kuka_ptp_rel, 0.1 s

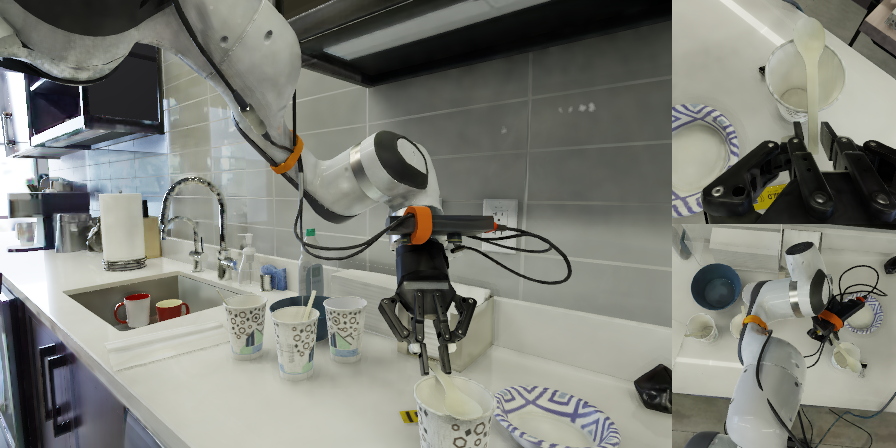R joints -2 24 -8 -98 -24 99 -44, 533 -205 116, -42 -39 -82, -68 73 0, 24. Camera 106 -423 345, 74 67 -10, 67 -74 -1

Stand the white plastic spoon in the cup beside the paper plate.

GRIP(21.3)
